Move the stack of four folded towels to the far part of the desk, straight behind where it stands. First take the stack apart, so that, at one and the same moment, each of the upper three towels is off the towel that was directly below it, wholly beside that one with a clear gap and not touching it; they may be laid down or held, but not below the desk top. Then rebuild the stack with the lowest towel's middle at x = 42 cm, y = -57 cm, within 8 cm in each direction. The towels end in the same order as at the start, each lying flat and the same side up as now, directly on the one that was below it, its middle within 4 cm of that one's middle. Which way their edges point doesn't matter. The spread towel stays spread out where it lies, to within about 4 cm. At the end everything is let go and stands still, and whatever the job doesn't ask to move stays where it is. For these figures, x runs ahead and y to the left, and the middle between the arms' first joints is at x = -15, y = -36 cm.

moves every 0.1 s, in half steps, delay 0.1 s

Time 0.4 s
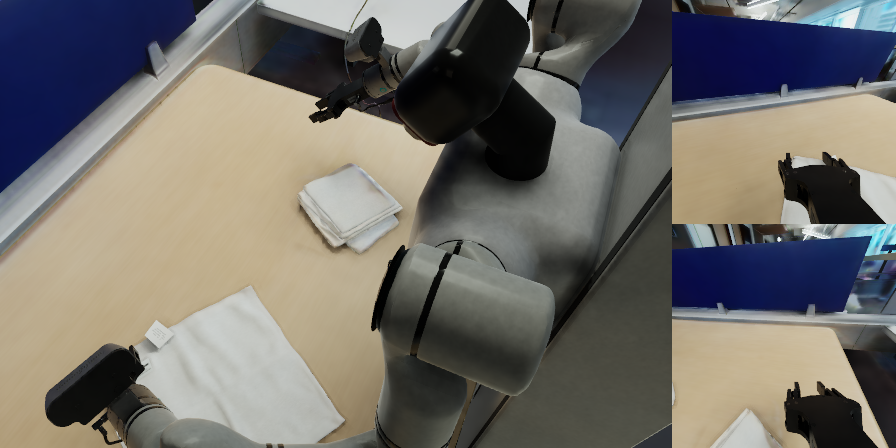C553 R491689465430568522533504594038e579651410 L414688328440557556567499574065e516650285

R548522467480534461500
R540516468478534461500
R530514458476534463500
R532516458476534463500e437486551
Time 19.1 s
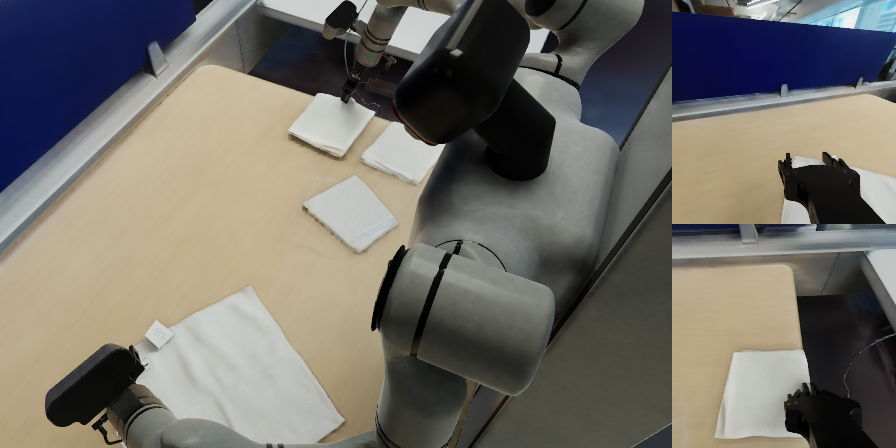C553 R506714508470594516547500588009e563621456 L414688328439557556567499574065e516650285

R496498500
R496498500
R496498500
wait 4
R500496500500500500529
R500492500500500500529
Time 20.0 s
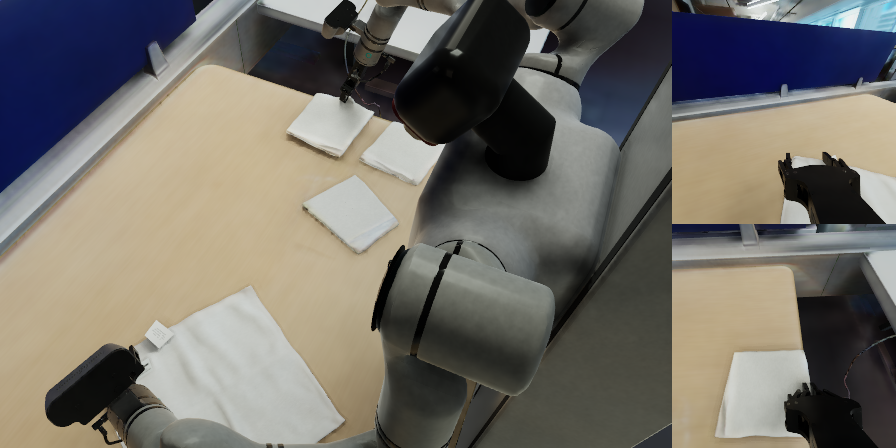C553 R505714508469594516547500588012e563622456 L414688328439557556567499574065e516650285

R509482477500500498523
R518472459500502498506
R534480420502506496500
R542490392502514496500
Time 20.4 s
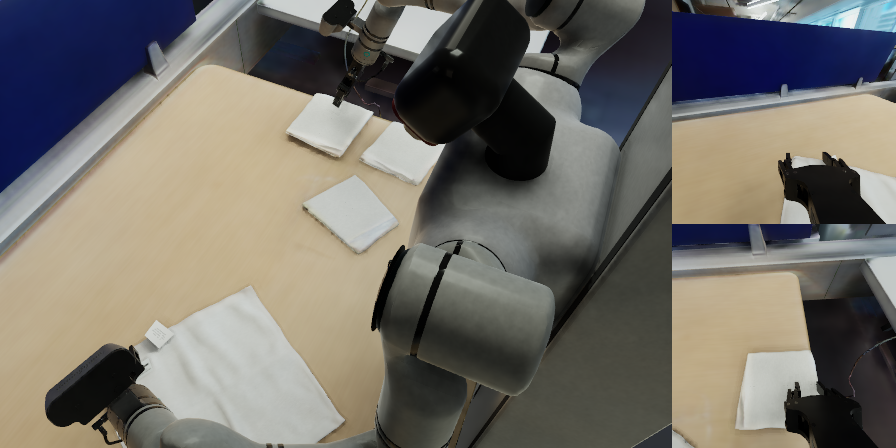C553 R505708499468593517550501586037e573624454 L414688328439557556567499574065e516650285

R545502371502520498500
R543506372502526498500
R539508368502528498500
R535506368502530500500
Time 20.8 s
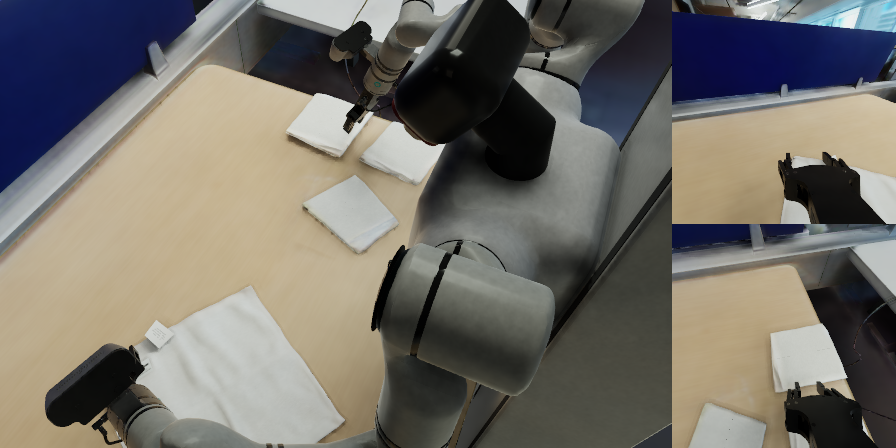C553 R512707472472593524566500575037e586633445 L414688328439557556567499574065e516650285

R533508366502526500500e509564413
R529506366500520500500e501558412
R525514374498512500500
R524524389
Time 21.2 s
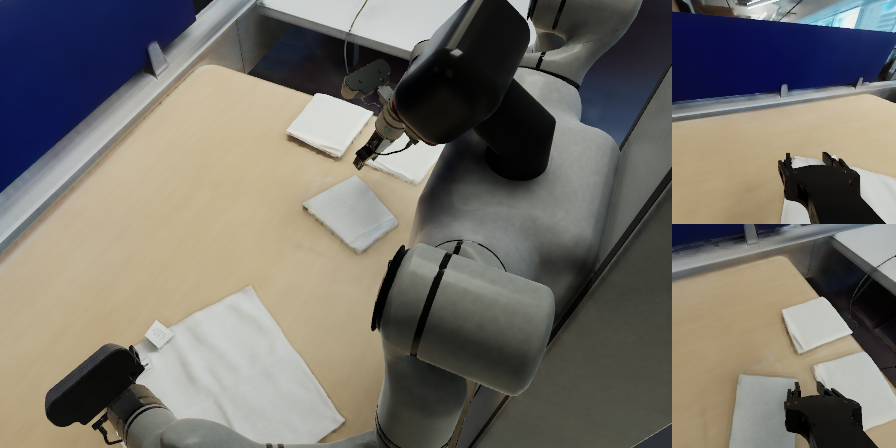C553 R517708444475593528576500565037e587642433 L414688328439557556567499574065e516650285

R520538425e485478551
R512544467e466464578
R506534504508496498500
R500524508504496500500
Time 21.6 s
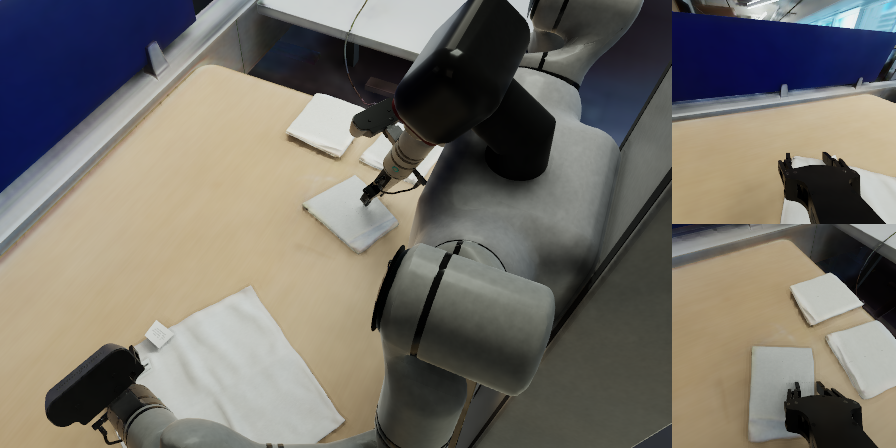C553 R520717432476593528577500564037e584640437 L414688328439557556567499574065e516650285

R500512506
R504506506e493494512
R508504504e491494511
R508504504
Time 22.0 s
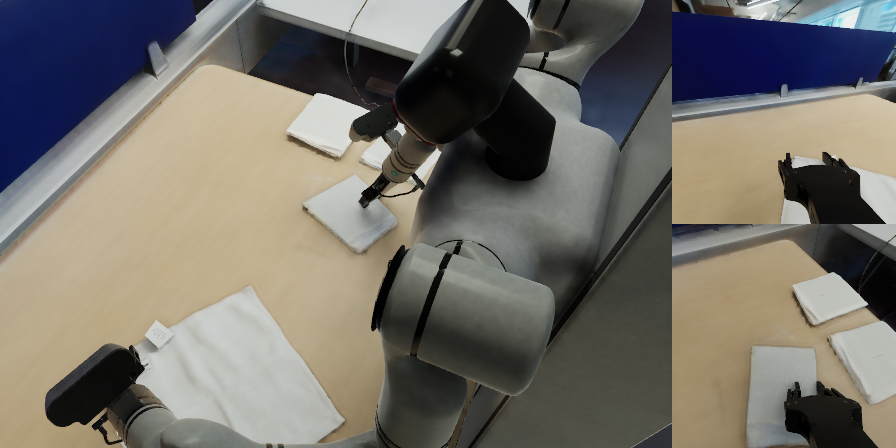C553 R519718433474593528576502565037e583639439 L414688328439557556567499574065e516650285

R508504504
R508504504
R508504504
R508504504
R508504504
R508504504
R508504504
R508504504
R508504504
R508504504502502496463
R508504504502502496463
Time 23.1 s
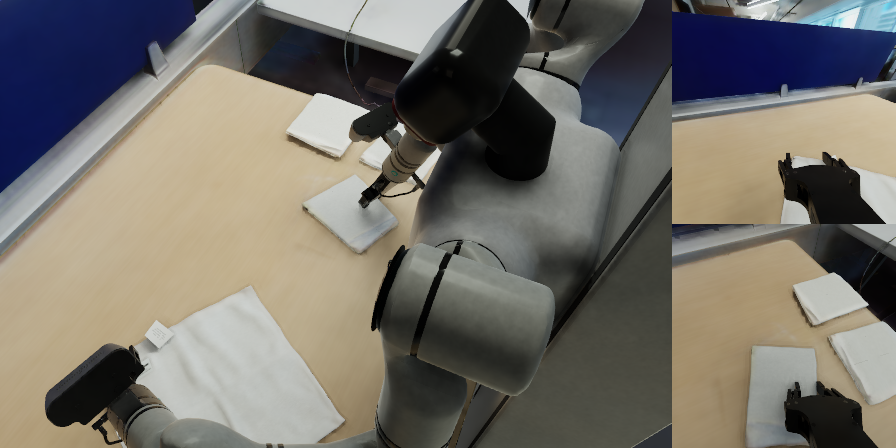C553 R519718433475593529577501564024e583639439 L414688328439557556567499574065e516650285

R504502500500500498476
R498500498500500500491
R498500500500500500491
R498498500500500500491
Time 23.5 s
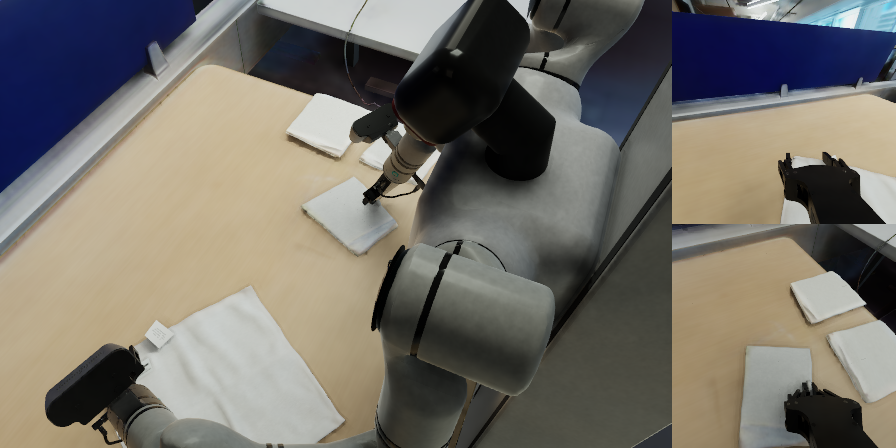C553 R520718433476593528577500564010e582639439 L414688328439557556567499574065e516650285

hold
hold
hold
hold
